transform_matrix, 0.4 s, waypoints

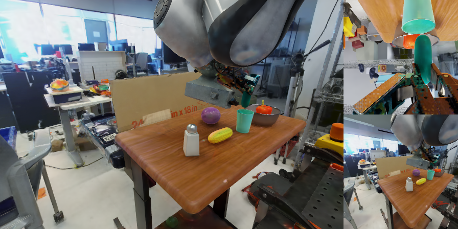R 524 -39 134, 0 -86 -52, 100 0 0, 20. Camera 243 435 238, 77 -55 -34, -58 -81 0
matrix: -0.001 1.000 -0.003 0.524 0.517 -0.003 -0.856 -0.039 -0.856 -0.002 -0.517 0.134; gripper: 0.020

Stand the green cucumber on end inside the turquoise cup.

matrix: -0.012 1.000 -0.003 0.520 0.530 0.004 -0.848 -0.039 -0.848 -0.012 -0.530 0.134; gripper: 0.000
